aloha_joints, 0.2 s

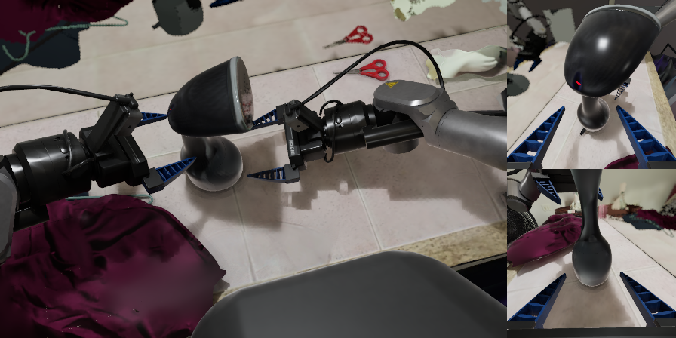R joints 112 -158 -90 -71 -6 -50 -30, 444 -70 76, 14 93 -34, 99 -15 -2, 101. L joints -34 41 -5 -103 -89 -70 -49, 446 66 187, 31 -85 -44, -94 -35 0, 94. Camera 130 6 741, 38 -10 -92, -24 -97 0
[-0.591, 0.715, -0.085, -1.795, -1.555, -1.216, -0.853, 0.94, 1.955, -2.764, -1.578, -1.242, -0.100, -0.871, -0.528, 1.00]

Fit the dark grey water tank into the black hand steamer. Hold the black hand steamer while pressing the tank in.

[-0.590, 0.721, -0.079, -1.797, -1.553, -1.218, -0.850, 0.94, 1.957, -2.751, -1.571, -1.248, -0.097, -0.854, -0.526, 1.00]
